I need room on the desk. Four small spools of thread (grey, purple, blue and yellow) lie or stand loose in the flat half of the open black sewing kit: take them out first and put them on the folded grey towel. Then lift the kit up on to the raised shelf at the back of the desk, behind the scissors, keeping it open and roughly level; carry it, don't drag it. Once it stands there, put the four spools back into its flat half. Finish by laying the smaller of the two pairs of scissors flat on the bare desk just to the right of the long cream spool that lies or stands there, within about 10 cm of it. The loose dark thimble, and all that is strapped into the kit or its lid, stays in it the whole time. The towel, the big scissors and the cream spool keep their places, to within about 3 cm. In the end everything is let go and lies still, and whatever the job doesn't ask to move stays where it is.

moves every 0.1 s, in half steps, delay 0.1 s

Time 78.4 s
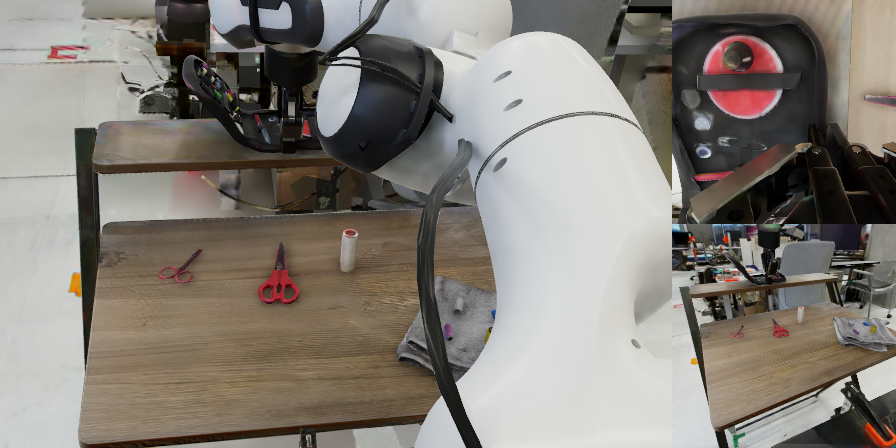C533 R489644518498599514508514401009e526572394

Re502490499
Re504488500
Re507488502
Re509488501
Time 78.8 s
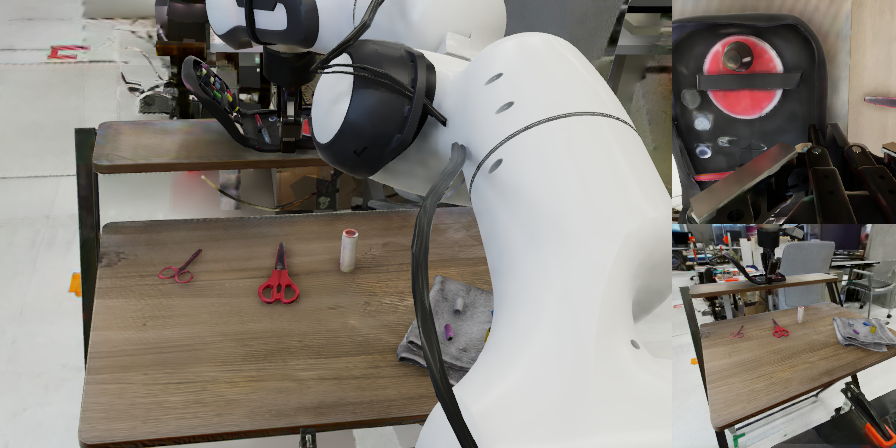C533 R489644519499599514508514401009e525572394

Re509486501
Re509486501
Re509486501
Re509486501
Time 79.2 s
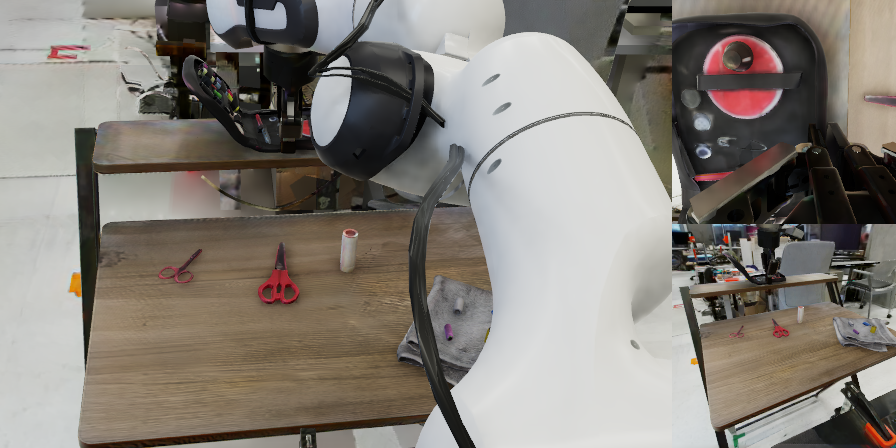C533 R489644518499599514507514401009e525573394

Re509486501
R500500500500498500524e506484500
R500500500500498500524e506484500
R500500500500498500523e507484502
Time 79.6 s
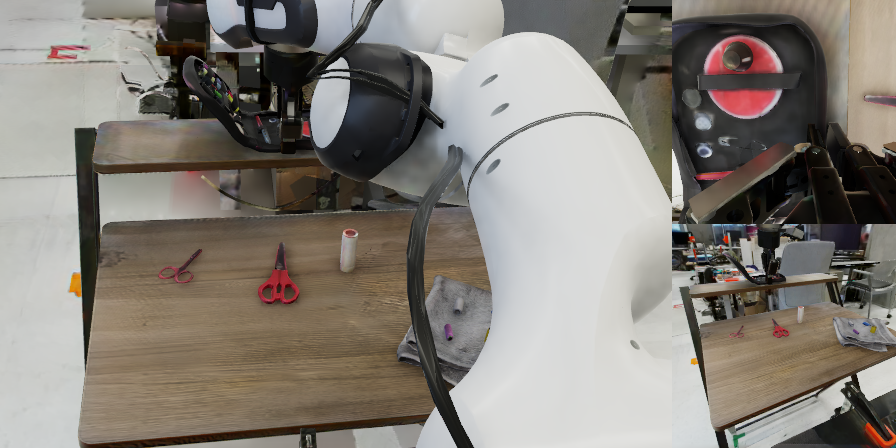C533 R489644518498599514507514401015e525573394

R497498499501498502514e509484501
R499498498501498502505e511482500
hold
hold
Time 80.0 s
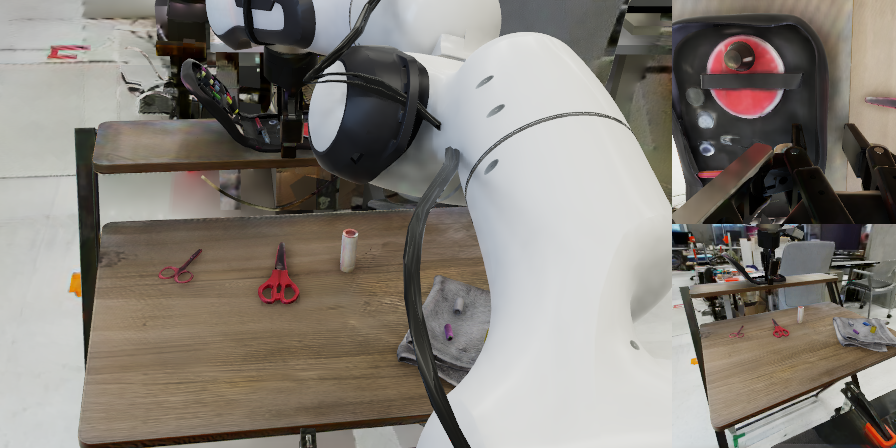C533 R489644519499599514508514401034e525572394

hold
hold
hold
hold
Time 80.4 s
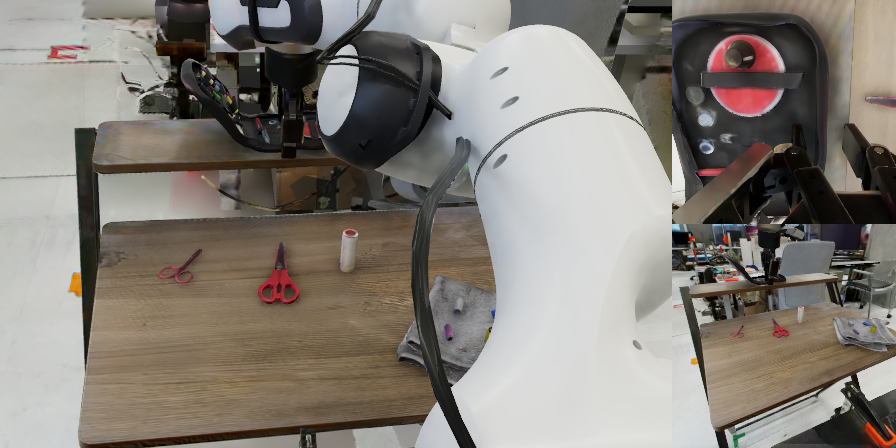C533 R489644519498599514509514401034e526570394

hold
R501474497
R502450495
R508428488
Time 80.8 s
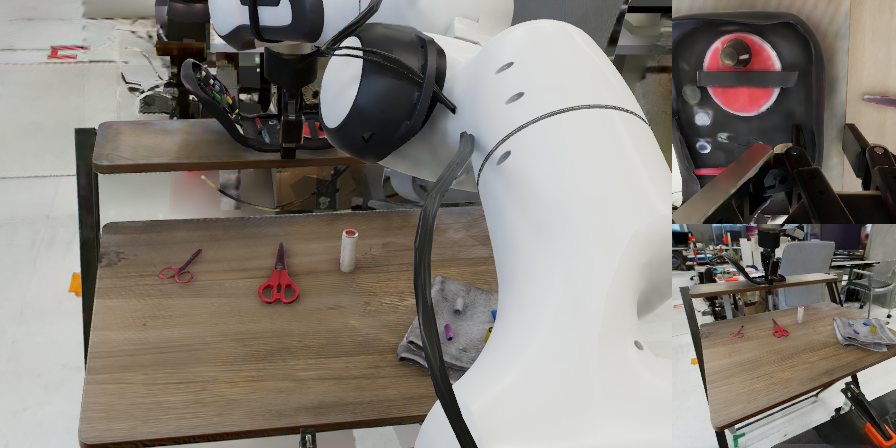C533 R489644518498599514509514401034e527568394

R515414483
R532426468501512502500
R550444457502524506500
R566474439501534508510
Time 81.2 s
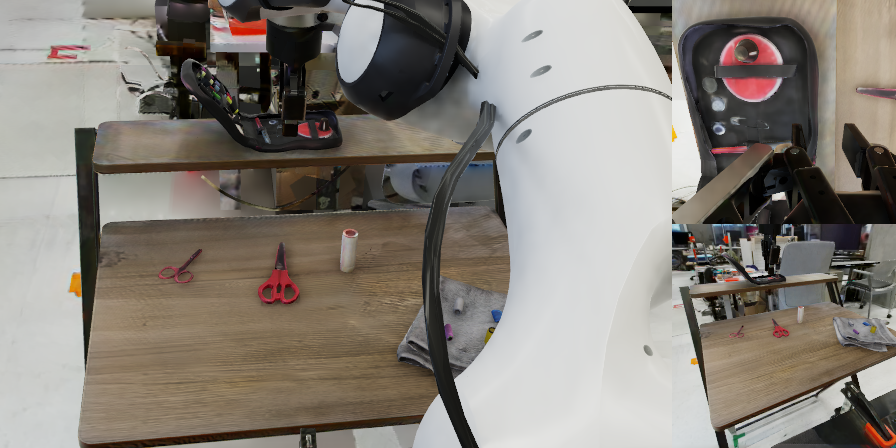C533 R491632516497599516504516401034e531555391

R578494426500540511510
R566502429499534509507
R567508424500536511500
R563508426501540513500
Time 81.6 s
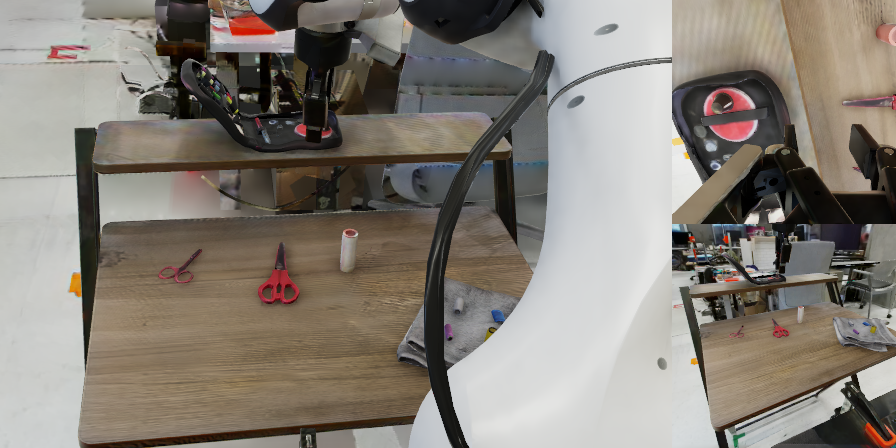C533 R500633510496598518488517402044e539541387

R553504438503536512500
R560504440503538512500
R566506439505542513500
R558502451504536511500
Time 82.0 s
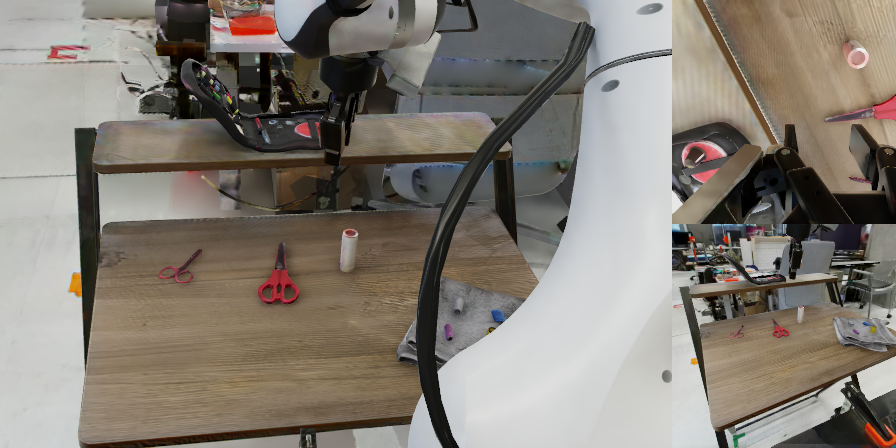C533 R508636501494598519470517406044e545531381

R564504449506538510500
R566502450506542510500
R555498461506536510500
R559498459506538510500
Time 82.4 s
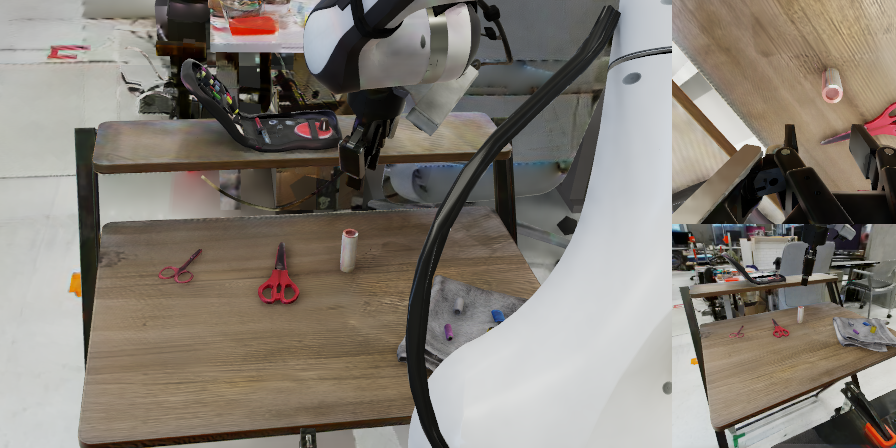C533 R518641491493597522451516414044e548523375

R563498458507542512500
R556496467506536510500
R561498465506538510500
R563500464507540512500
